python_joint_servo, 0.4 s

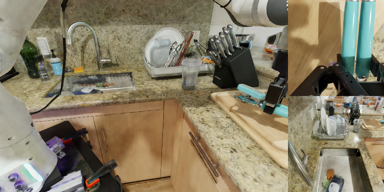R joints -24 44 -19 -74 15 115 -127, 589 -449 108, -1 0 -100, -99 14 1, 48. Camera 62 -449 348, 60 65 -47, 72 -69 -3
arm.servo_j([-0.419, 0.760, -0.333, -1.284, 0.257, 2.001, -2.221])
arm.gripper.move(0.048)

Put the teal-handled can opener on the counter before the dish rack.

arm.servo_j([-0.353, 0.686, -0.339, -1.418, 0.248, 2.061, -2.183])
arm.gripper.move(0.007)
